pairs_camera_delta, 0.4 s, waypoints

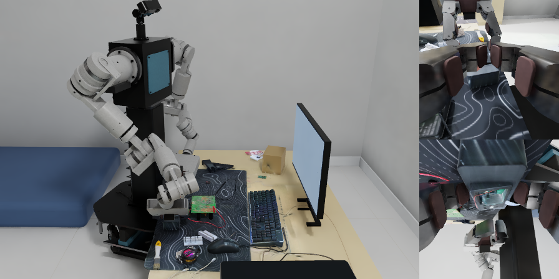R -167 338 1782, -3 34 94, -100 -2 -3, 69. L -183 260 1843, -21 60 -77, -97 -6 22, 20. Camera 962, 0 -94 -34

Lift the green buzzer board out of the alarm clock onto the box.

R: position x=+0 y=+0 z=+0 rotation rx=+0.0 ry=+0.0 rz=+0.0 grip=-3 | L: position x=-3 y=-1 z=-1 rotation rx=-0.1 ry=+0.1 rz=+0.2 grip=-1
